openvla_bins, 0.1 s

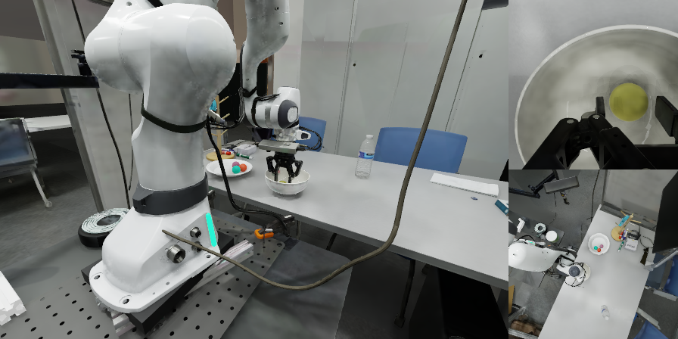R 113 48 869, -1 94 35, -88 -18 44, 55. Camera 405, 0 -93 -36

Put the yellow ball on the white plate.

128 130 129 128 128 128 160
